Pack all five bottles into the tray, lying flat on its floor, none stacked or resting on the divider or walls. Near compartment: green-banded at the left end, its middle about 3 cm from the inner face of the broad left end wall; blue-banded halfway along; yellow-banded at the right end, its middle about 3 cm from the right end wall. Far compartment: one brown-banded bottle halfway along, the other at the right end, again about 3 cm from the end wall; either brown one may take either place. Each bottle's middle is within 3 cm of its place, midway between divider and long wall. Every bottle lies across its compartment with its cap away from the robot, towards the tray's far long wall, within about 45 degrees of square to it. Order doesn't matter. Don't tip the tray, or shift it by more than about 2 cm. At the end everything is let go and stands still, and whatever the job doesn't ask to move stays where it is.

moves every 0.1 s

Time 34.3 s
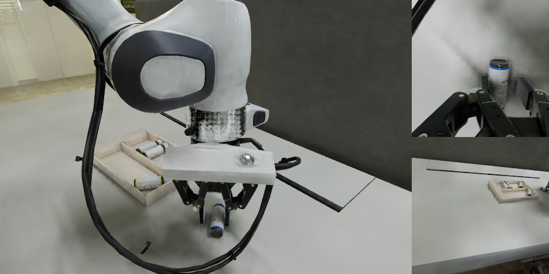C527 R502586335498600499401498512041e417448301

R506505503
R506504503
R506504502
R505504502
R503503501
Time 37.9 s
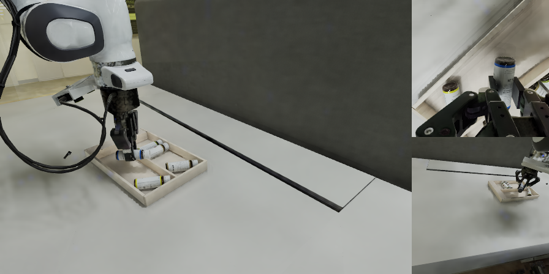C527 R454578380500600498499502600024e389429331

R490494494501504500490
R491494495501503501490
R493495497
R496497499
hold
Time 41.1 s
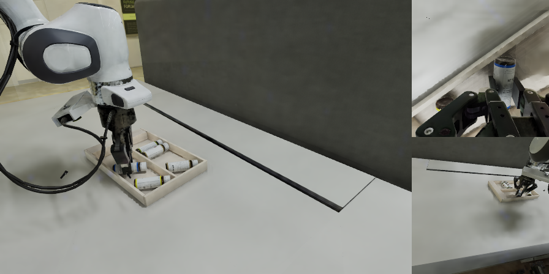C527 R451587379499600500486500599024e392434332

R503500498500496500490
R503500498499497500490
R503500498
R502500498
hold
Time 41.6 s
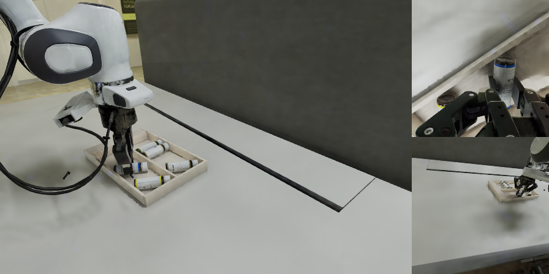C527 R452587378500600500484500599024e393434331

hold
hold
hold
R499500500500500500514
R499500500500500500513
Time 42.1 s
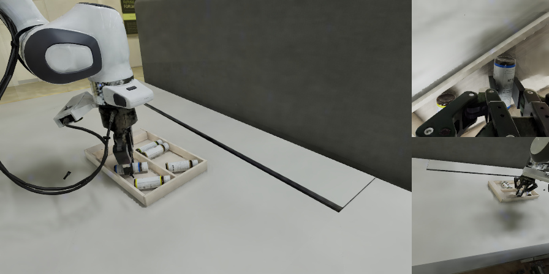C527 R452587379500600500483500599027e393434331

R496491497500500500513
R493482494500500500506
R495463501500492500500
R497446507500484500500
R505447525500471501500
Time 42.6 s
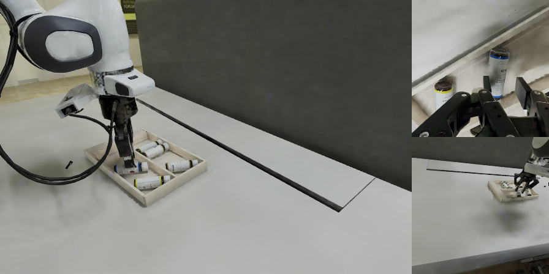C527 R453580381500600500474500597037e392431330

R513456541500461501500
R519475549499459501500
R522493551499461501500
R518507542499471501500
R515515533499480501500
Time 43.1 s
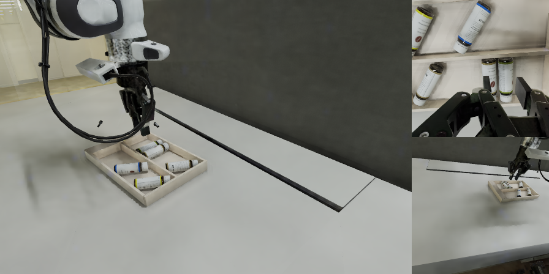C527 R458570397500600500434500575037e393432330

R510515520499489501500
R506511511499494501500
R503505505500497501500
R501501503
R499499502
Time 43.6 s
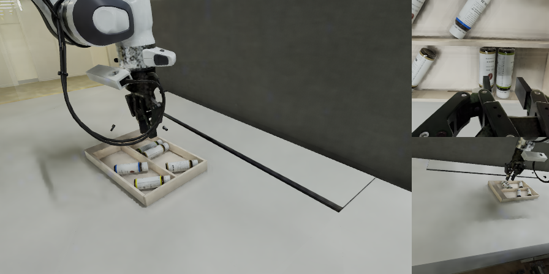C527 R461574401500600500429500571037e396437332

R498498502
R498499501
hold
hold
hold
hold
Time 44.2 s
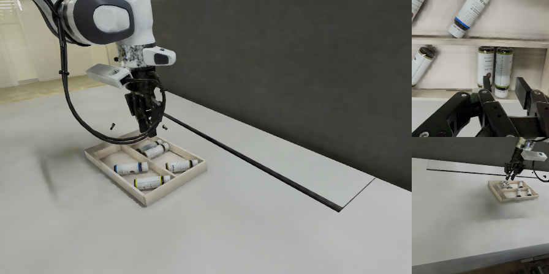C527 R460573401499600500429500570037e396437332

R497509502500500500484
R495515504500500500484
R493520505500499500486
R495518506
R499516506
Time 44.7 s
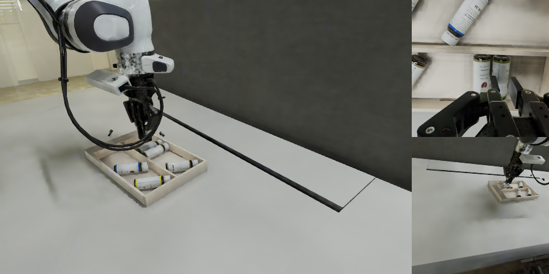C527 R458578401497600498428499570020e397439333

R502514506
R504513506501500497500
R504510506501500497500
R504510506501500496500
R505510506501500496500
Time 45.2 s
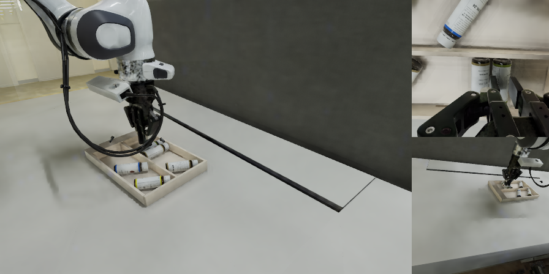C527 R457581401497600498428499569020e398442334

R504509505501500496500
R505509505501501497500
R505508504501501497500
R505507505501501497500
R505505504501501496500
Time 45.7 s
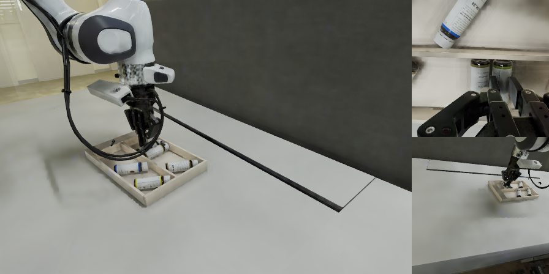C527 R457583401497600498428499569020e398443334

R505504504501501496500
R504504504501501496500
R504504504501501497500
R504504504501501497500
R503504502501501497500
R503504502501501497500
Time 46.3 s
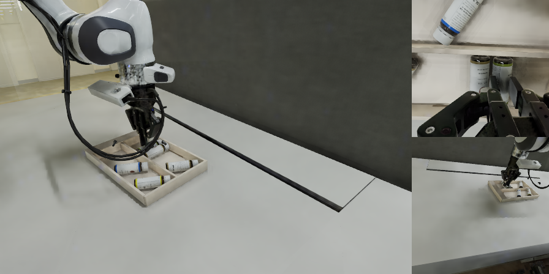C527 R458583402499600499428499569020e398443335

R502504501
R500504499
R500504499
R500504499
R500504498
R500504498
R500504498
R500503498
R500503498
R500503498
R500504498500500500507
R500504498500500500507
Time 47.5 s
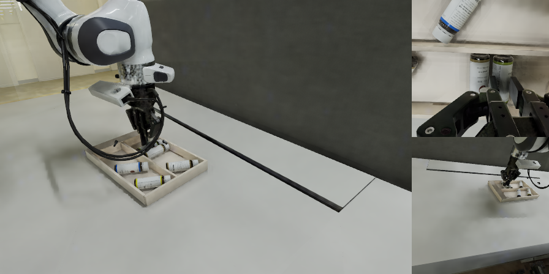C527 R459584403500600500428500569024e397443335

R500504498500500500505
R499501498
R500498499
R500497501
R500499501
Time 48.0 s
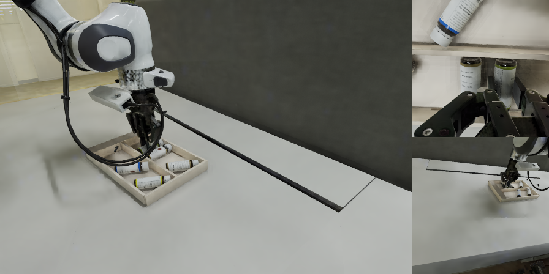C527 R458586402500600500428500569027e398445336

R500500501
R500501501
R501502501
R501501502
R501500502
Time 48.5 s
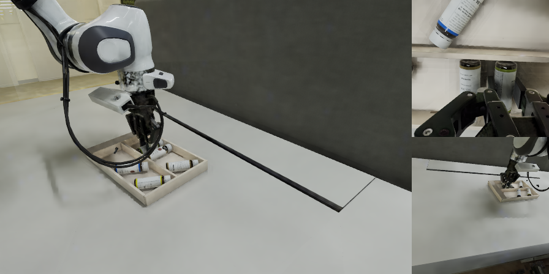C527 R458587402500600500428500569027e398445336

R502499502
R502498502
R502498502
hold
hold
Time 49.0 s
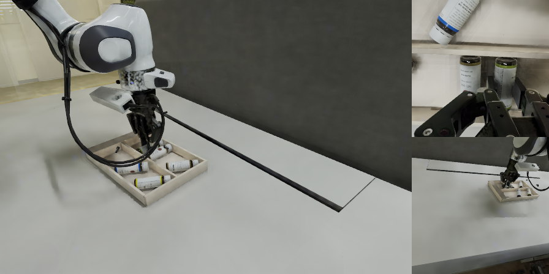C527 R459587403500600500428500569027e398445336

hold
hold
hold
hold
hold
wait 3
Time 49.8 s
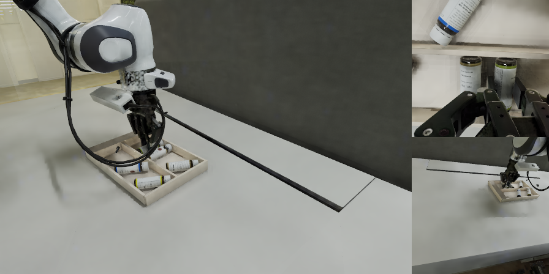C527 R459587403500600499428500569027e398446336

R499499500500500500474
R499499500500500500474
R499499500500500500476
R499499500500500500477
R498497499500500500477
R496496497
R495491496
R493487494
R492480493
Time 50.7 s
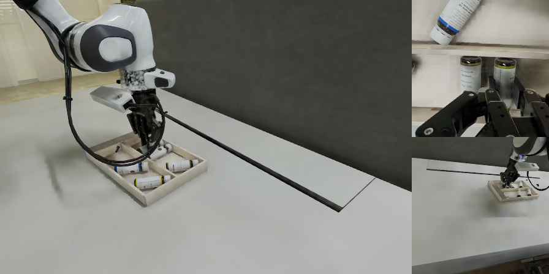C527 R459587403500600499428500569024e398446336

R492475493
R492469493
R491467493
R489469492500504500490
R486473490500508501490
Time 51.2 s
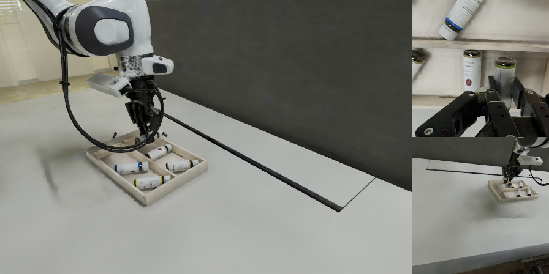C527 R459578402501600499429501571024e396440334

R475479485500520501490
R466483480500531501490
R457490477501542501490
R454494475501549500490
R456498475502548499490
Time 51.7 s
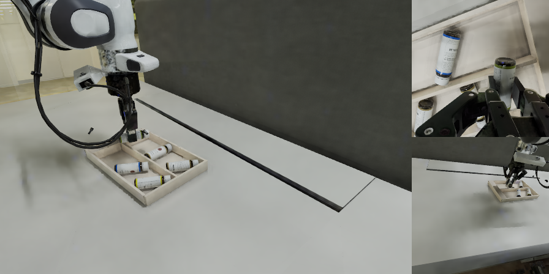C527 R448575398498600497465502594024e390433334

R460501475502544498490
R469501479502533498490
R476501482502524498490
R486498487503514498490
R493496490503508499490
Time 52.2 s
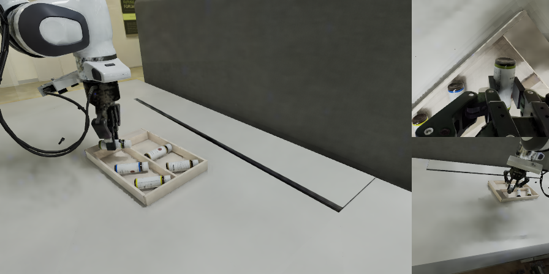C527 R439578393498600497499503600024e384429335

R497494492503504499490
R498493494503503499490
R498493495503502499490
R497494496503502499490
R497495496
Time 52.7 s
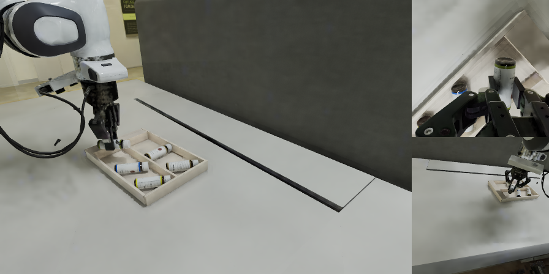C527 R439577392499600499502501600024e383428334

R498496497
R499498498
hold
hold
hold
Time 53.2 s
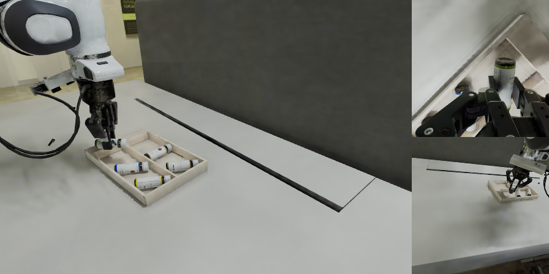C527 R438576391499600500502500600024e382427334

R501502501
R501502501
R501502501
R501502501
R501502501
R501502501
R501502501
R502507504
R503512507500501500490
R504517507
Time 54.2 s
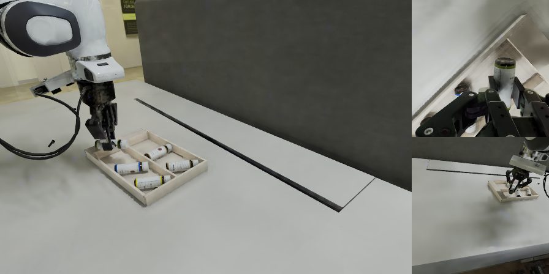C527 R438577391499600500502500600024e382427334

R504520507
R504518506
R503516506500499500490
R502514506500497500490
R502512507500495500490
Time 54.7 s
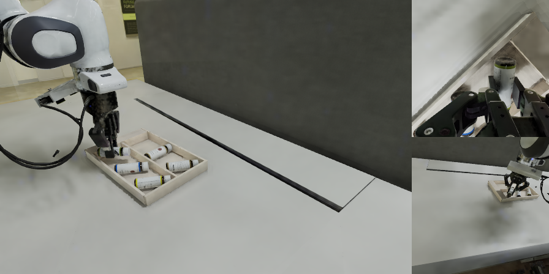C527 R438583391499600499500501600024e384431337

R501509506500496500490
R500509506500492500490
R499509506501488500490
R499508506501489500490
R499507505500490500490
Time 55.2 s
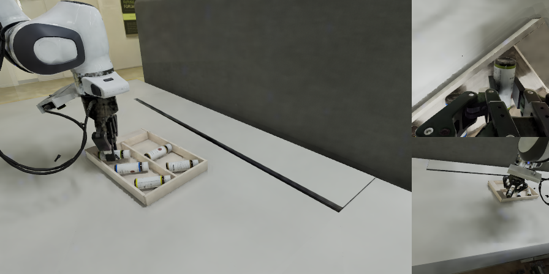C527 R437585392500600499491500600024e385433338

R500506504500491500490
R501504503500493500490
R501503503500495500490
R501503503
R501503503
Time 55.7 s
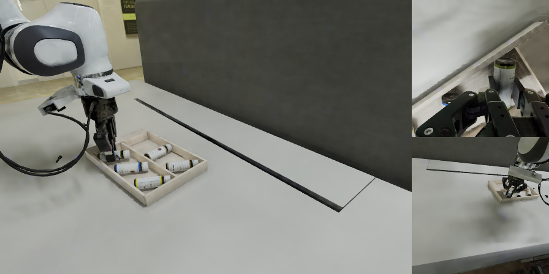C527 R437586392500600499485501599024e385433338

R501503503
R501503502
R502502502
R502502502
R502501502
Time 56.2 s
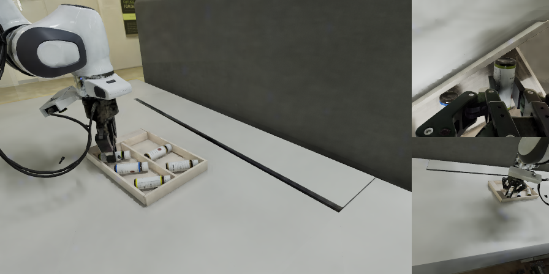C527 R437587393500600499482501598024e386434338

R501500501
hold
hold
hold
R499499500500501500514
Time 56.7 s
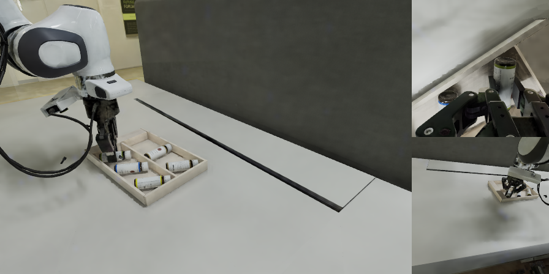C527 R437587393500600500483500599024e387434337

R499499500500501500513
R496490496500500500513
R494481493500500500505
R494458493500495500500
R494436492500490501500
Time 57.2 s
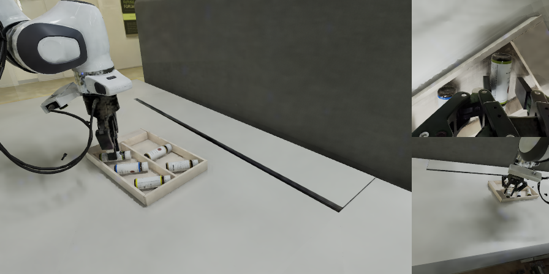C527 R438583394501600501482500598036e385431336

R501419494499479501500
R507410495499471502500
R516411494498464502500
R523417494498461502500
R531434497498464502500
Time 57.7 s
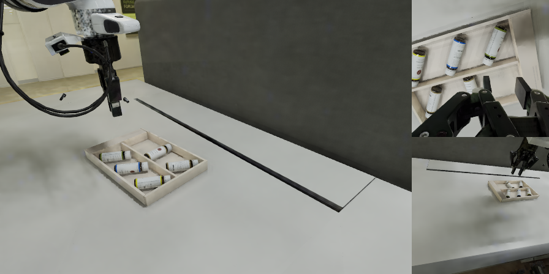C527 R445553395501600501450500586036e380419324

R536450499498468502500
R532473501499476502500
R526491502499483502500
R514501502499489502500
R505506503498492503500
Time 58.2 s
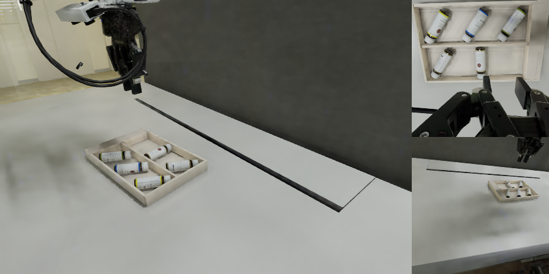C527 R457543395502600501432501573036e382418321

R499505502498494503500
R498502502499495502500
R498500501499496502500
R498499500499497502500
R498500499499497502500
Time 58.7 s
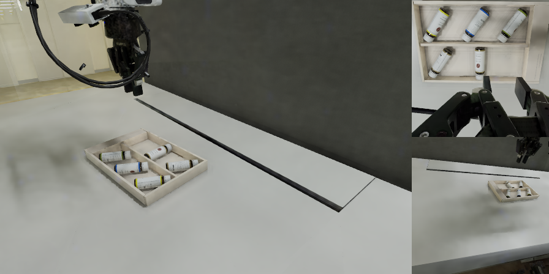C527 R457544396501600500430501571036e383419322

hold
hold
hold
hold
hold
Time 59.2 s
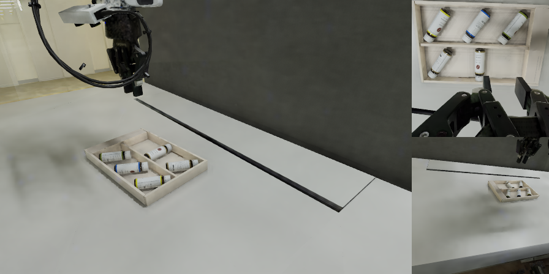C527 R456544396500600499428501570036e383419322

hold
hold
hold
hold
hold
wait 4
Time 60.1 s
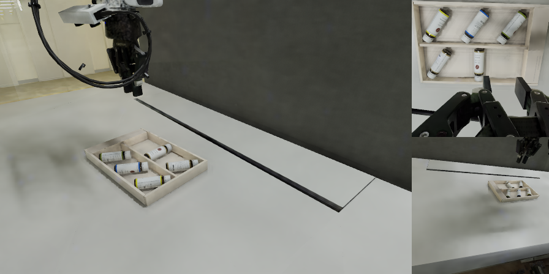C527 R456544396500600499429500570036e383419322

hold
hold
hold
hold
hold
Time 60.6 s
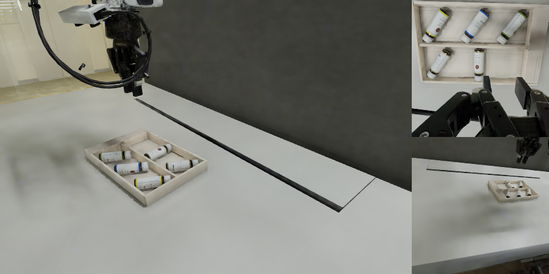C527 R456544396500600499429500570036e383419322

done
